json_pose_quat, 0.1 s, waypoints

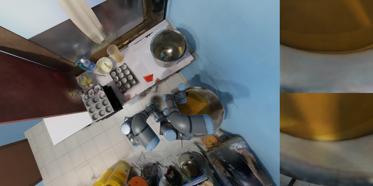R 443 -328 638, -10 -11 -99, -75 66 0, 88. L 224 -256 638, 2 -26 -97, -100 -8 0, 88. Camera 304 -36 1956, 7 14 -99, 10 -99 -13
{"right": {"position": [0.443, -0.328, 0.638], "rotation": [0.067, 0.409, -0.910, 0.028], "gripper": 0.088}, "left": {"position": [0.224, -0.256, 0.638], "rotation": [0.089, 0.728, -0.673, 0.096], "gripper": 0.088}}

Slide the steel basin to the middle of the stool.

{"right": {"position": [0.442, -0.338, 0.643], "rotation": [0.066, 0.409, -0.910, 0.029]}, "left": {"position": [0.228, -0.264, 0.642], "rotation": [0.089, 0.727, -0.673, 0.097]}}
